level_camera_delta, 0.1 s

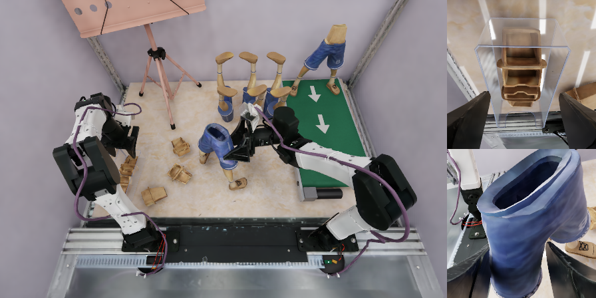R -15 626 357, -100 2 -9, -8 30 95, 59. L -412 759 424, 1 100 7, 100 0 -10, 75. Camera 860, -3 87 50, 100 4 0

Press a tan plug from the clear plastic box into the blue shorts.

R499498508502505500459 L500500500500500500501
